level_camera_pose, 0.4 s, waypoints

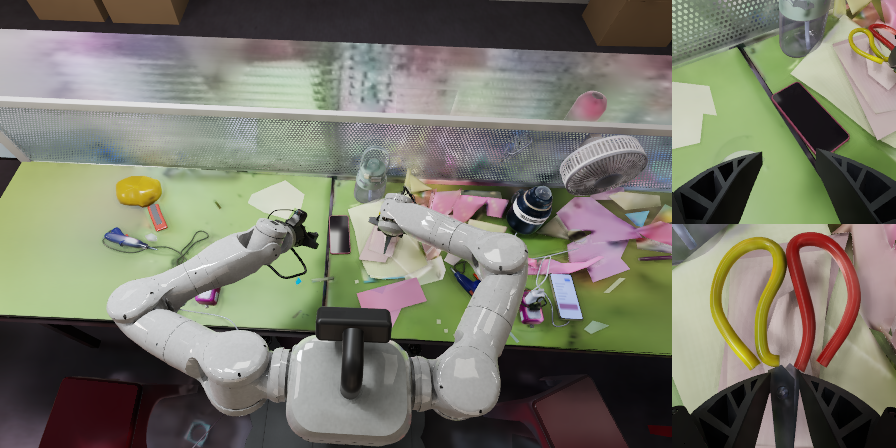R 191 1145 651, 10 94 32, 95 1 -32, 21. L -76 1055 604, 35 76 55, 84 0 -54, 50. Camera 1212, 1 86 51, 100 -1 0
R548786413510594532595501468021 L481764401535576555584500446050

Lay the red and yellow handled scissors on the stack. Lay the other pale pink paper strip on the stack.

R547791415510594533595501469000
